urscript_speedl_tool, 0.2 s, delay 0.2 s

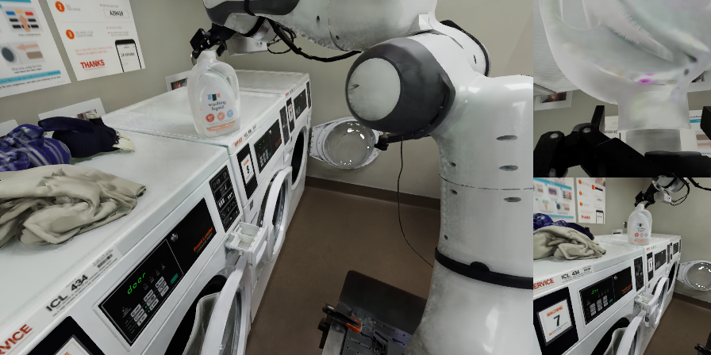R -189 91 864, -59 62 52, -66 0 -75, 84. Camera 349, 0 53 85, 100 0 0

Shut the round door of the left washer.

speedl(in_tool([0.001, 0.001, -0.018, 0.00, 0.00, 0.00]), a=5)
rq_move(1)
